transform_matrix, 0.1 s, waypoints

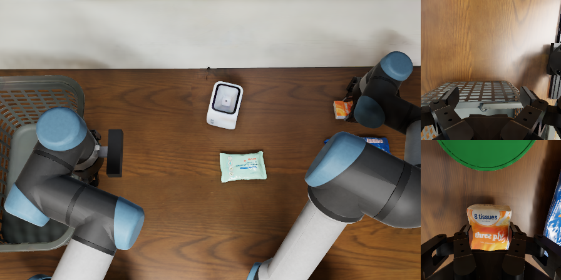R 612 -409 38, 0 17 -99, -100 -1 0, 47. L 331 256 357, 0 0 -100, -100 -1 0, 85. Camera 44 9 1412, 32 0 -95, -1 -100 0
right matrix: 0.014 -1.000 0.003 0.612 -0.986 -0.013 0.167 -0.409 -0.167 -0.005 -0.986 0.038; gripper: 0.047
left matrix: 0.011 -1.000 -0.003 0.331 -1.000 -0.011 0.000 0.256 0.000 0.003 -1.000 0.357; gripper: 0.085

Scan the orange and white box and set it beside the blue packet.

right matrix: 0.013 -1.000 -0.004 0.609 -0.986 -0.014 0.168 -0.408 -0.168 0.001 -0.986 0.029; gripper: 0.074
left matrix: 0.014 -1.000 0.000 0.331 -1.000 -0.014 0.001 0.257 -0.001 0.000 -1.000 0.358
